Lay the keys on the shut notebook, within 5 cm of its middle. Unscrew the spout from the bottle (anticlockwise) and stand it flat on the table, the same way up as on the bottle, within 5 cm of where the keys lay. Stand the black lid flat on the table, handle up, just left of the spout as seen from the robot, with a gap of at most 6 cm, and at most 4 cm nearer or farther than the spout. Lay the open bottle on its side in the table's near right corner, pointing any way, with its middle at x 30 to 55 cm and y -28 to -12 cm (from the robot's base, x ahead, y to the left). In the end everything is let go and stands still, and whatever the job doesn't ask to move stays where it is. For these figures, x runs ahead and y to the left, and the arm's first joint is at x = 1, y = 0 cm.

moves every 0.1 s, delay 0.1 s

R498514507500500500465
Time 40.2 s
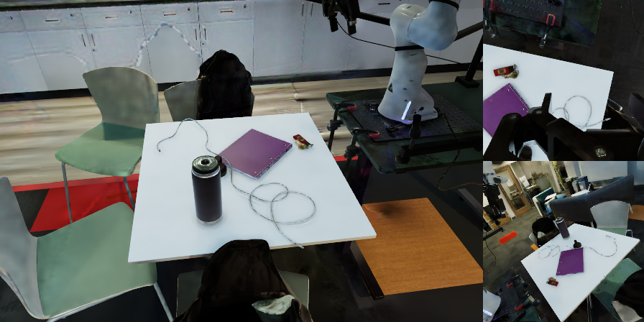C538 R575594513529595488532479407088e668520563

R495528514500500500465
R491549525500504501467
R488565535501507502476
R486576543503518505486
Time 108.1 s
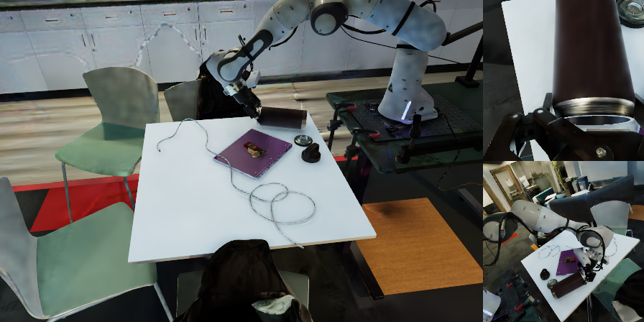C538 R526712591566573485483495402086e573591572

R507499506503501497500
R504499503
R502501501
R502502499
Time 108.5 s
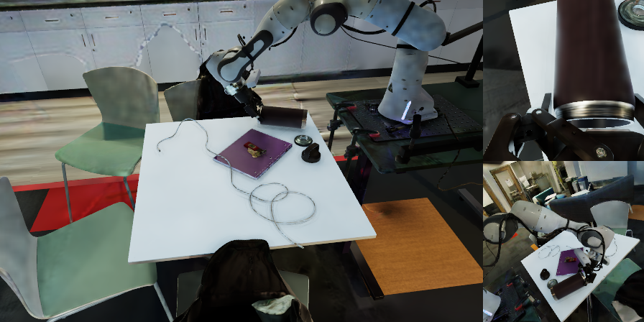C538 R528711593569572487482500402088e573592573

R501502499
R501502499
hold
hold
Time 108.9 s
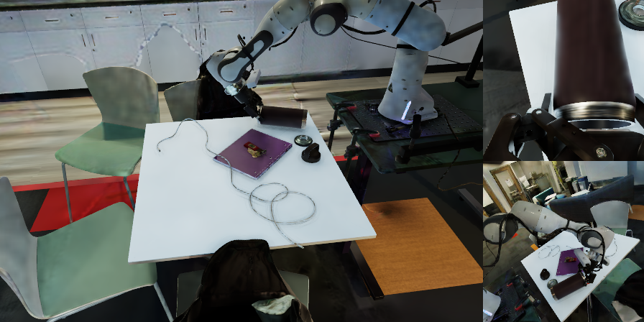C538 R528712593569571487481500402088e573592573

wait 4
R496496500
R491492501
R484483502
R478476503
R477463504
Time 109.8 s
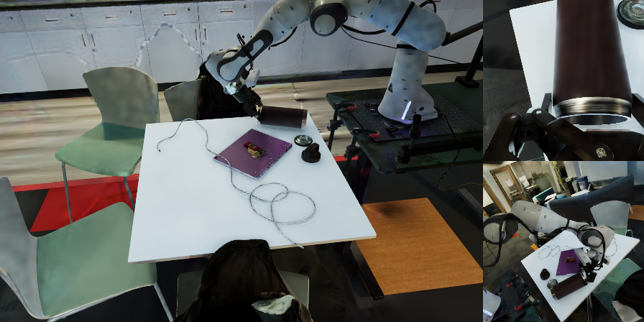C538 R526710593568572487482500402088e573592573

R478456505
R483447505
R488440505
R493443503
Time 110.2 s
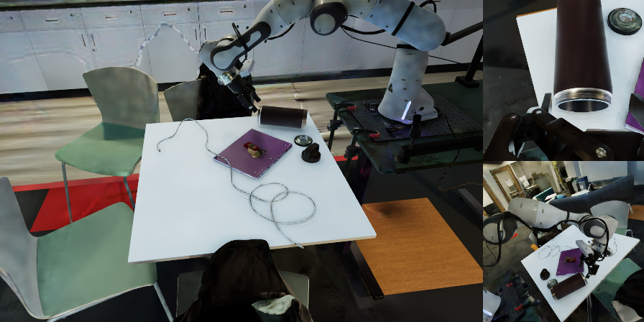C538 R520698594568572487482499402088e574591574

R497448502
R500465501
R503480501
R505491501
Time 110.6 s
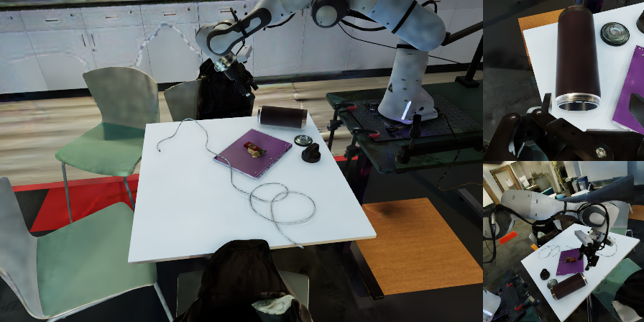C538 R517685595567573487482499402088e574585574

R506495501
R506496501
R504496500
R503496500
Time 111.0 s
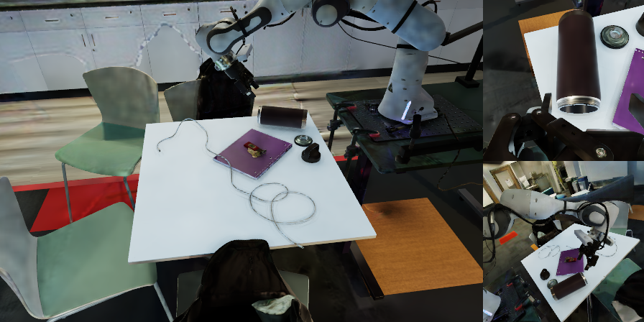C538 R518684595568572487481500402088e575585574

R501496499
R501497499
R500497499
R500498499
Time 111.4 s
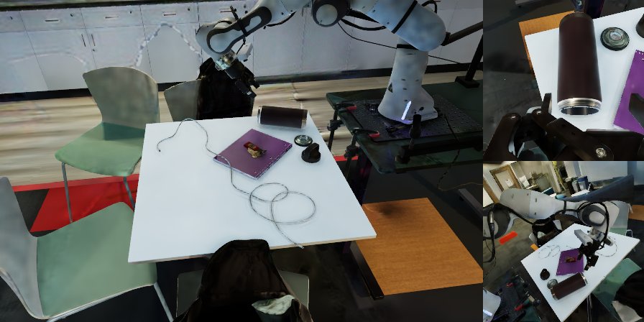C538 R519683595569572487481500402088e575584574

hold
hold
hold
hold
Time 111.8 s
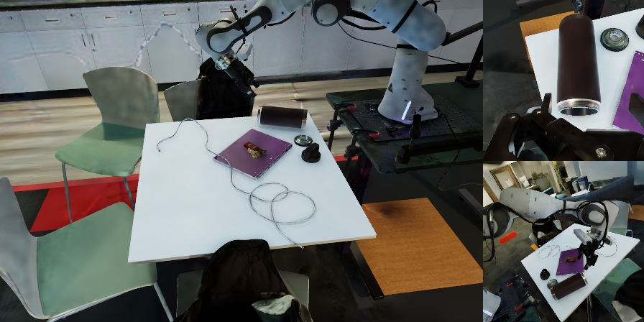C538 R519683595569572487482500402088e575584573

hold
hold
hold
hold
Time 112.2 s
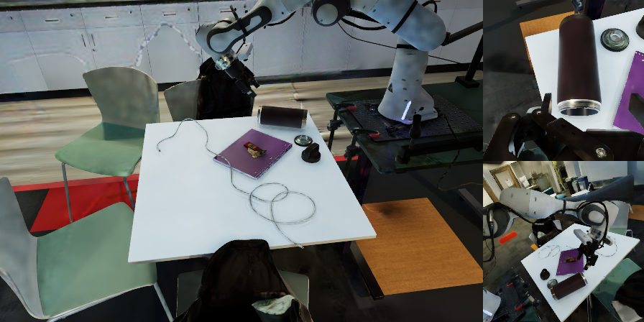C538 R519683595569571487482500402088e575584573

hold
hold
hold
hold
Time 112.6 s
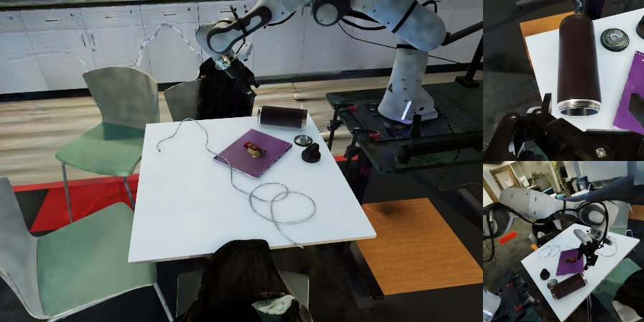C538 R519683595569571487482500402088e575584573

hold
hold
hold
hold
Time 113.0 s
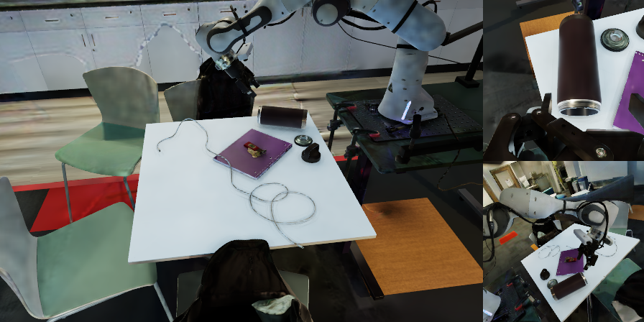C538 R519683595569571487482500402088e575584573

done
